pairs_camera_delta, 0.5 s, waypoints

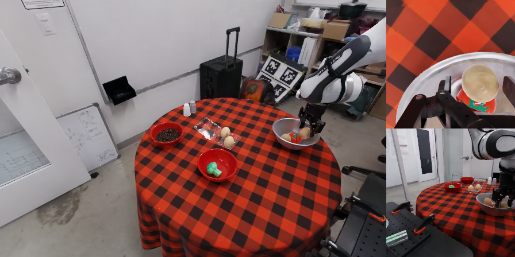R 524 15 890, 4 78 63, 14 62 -78, 64. Camera 651, -4 -78 -63

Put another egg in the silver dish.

position x=-19 y=-40 z=-36 rotation rx=+0.1 ry=+2.4 rz=+1.7 grip=-1
